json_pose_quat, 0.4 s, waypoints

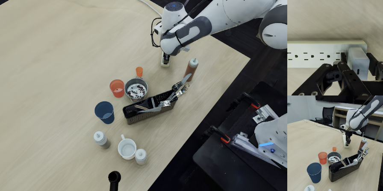R 623 19 43, -1 -1 -100, -64 77 0, 39. Camera 237 549 894, 33 -30 -90, -69 -73 -1
{"arm": {"position": [0.623, 0.019, 0.043], "rotation": [0.006, 0.340, -0.940, 0.002], "gripper": 0.039}}

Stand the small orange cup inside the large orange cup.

{"arm": {"position": [0.626, 0.028, 0.107], "rotation": [0.005, 0.341, -0.940, 0.003], "gripper": 0.038}}
